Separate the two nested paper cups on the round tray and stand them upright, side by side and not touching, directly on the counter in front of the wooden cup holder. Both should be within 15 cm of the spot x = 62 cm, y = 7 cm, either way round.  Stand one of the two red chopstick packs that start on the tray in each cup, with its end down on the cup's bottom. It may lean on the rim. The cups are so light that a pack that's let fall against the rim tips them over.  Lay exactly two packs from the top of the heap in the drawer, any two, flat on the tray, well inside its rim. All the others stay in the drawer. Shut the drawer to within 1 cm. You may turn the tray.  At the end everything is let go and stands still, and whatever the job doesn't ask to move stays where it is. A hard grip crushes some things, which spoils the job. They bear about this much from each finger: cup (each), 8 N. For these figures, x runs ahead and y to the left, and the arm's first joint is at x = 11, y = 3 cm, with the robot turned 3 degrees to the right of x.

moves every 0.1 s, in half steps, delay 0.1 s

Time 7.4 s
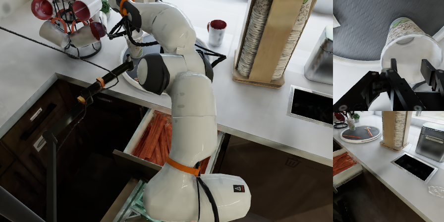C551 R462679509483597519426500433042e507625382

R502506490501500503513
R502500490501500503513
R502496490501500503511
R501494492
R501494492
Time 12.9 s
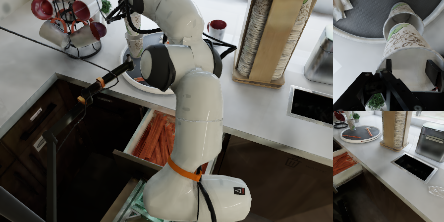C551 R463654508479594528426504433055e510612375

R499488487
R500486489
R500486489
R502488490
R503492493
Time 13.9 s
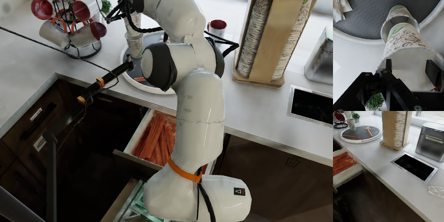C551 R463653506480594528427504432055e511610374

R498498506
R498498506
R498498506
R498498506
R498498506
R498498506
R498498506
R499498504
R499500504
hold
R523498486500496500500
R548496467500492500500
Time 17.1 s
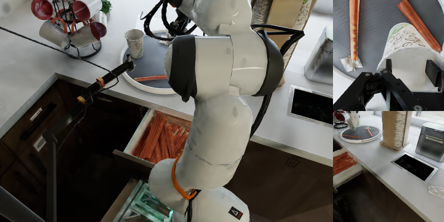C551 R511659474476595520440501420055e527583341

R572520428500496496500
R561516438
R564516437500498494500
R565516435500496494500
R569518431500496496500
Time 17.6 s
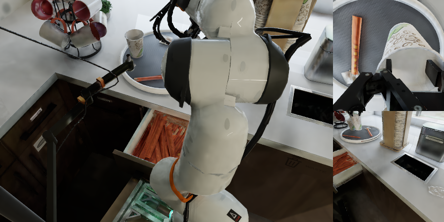C551 R523663465476595519441501419055e526580335

R559514439
R561514438
R563514435500496496500
R569514431
R555512438
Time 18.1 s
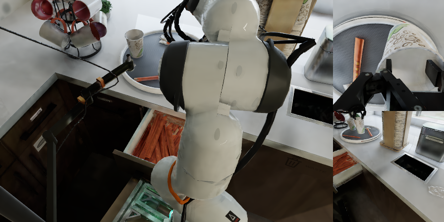C551 R536665456476595519443502418055e524578330

R556510436
R556510434498496499500
R565510429
R553508437
R552508435496496500500
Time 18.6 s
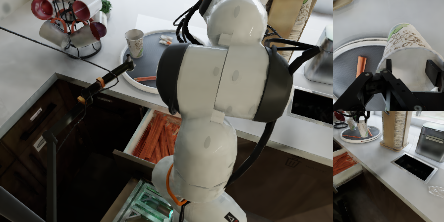C551 R550668447477595519443503418055e523577326

R553508433496494500500
R559510429496494500500
R547508437496496500500
R549508436496496500500
R549508436496494500500
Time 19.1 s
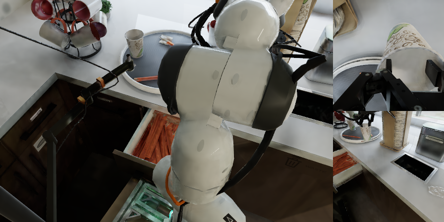C551 R563670438478596518444503417055e524577323

R556508430495494502500
R546506439495496502500
R546516439495496502500
R546526439496494500500
R551536437496494500500
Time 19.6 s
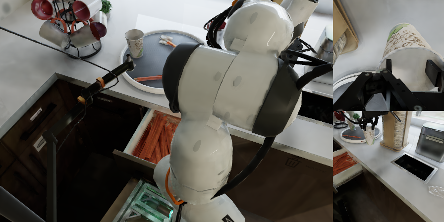C551 R575672430478596518445503416055e525576322

R538530448496496500500
R525544465
R510554480
R504562489
R503562493
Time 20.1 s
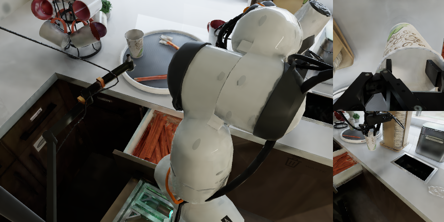C551 R581679422477596516446501416055e527577322

R504554495
R504542495
R503534497
R501528498
R501526498
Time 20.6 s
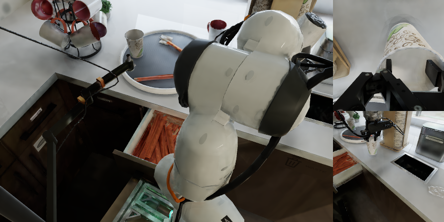C551 R582687422476596516446501416055e529577324

R499526497
R499528497
R498526499
R498520499
R496514500
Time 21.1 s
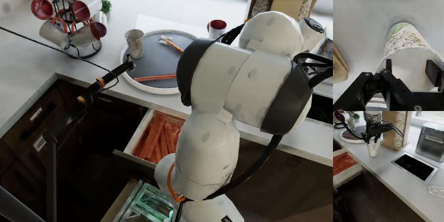C551 R582690421477596516446501416055e531578325

R496510500500496500487
R496508500500496500487
R496508500498496499489
R496508500
R496506500
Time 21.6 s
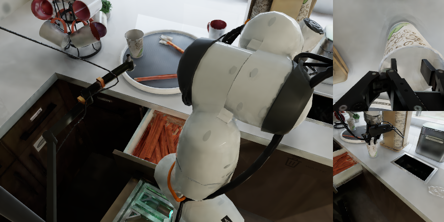C551 R582691421476596516447501415042e531578325

R500500500500500500500
R500500500
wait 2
R499450504
R494402509
R471398525
R446410539
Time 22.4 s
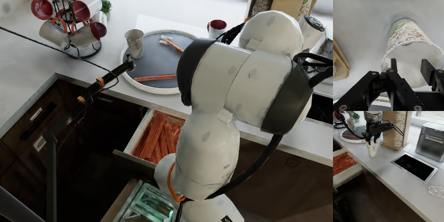C551 R582687423477596516448502415042e530578325

R425436548
R434464536494502504500
R435482539493504506500
R436490541493504506500
R431492550495506507500
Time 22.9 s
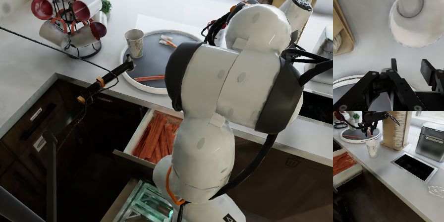C551 R571678431477596517449503414042e526577323

R440494547495504507500
R438494553496506505500
R438496559498506506500
R432496568499506504500
R446498560499506504500
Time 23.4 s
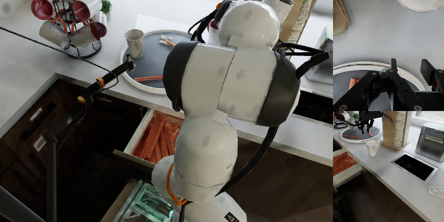C551 R559678439475596516449501414042e526577326

R442498563499506504500
R442498565497506503500
R435498571497506501500
R448498561
R447500563
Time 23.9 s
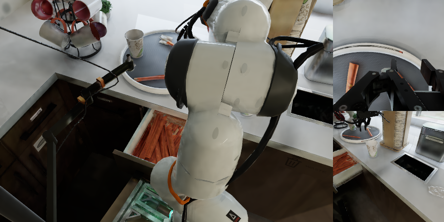C551 R546678449474595516449500414042e527579330

R445500562
R440498569497506501500
R450498560
R447496563
R444496566
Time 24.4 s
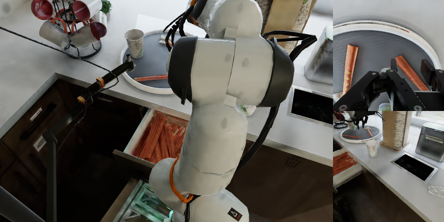C551 R534679458473595516449500414042e528581336

R437496572
R447496563
R444494564
R444494566497506501500
R438492570497506501500
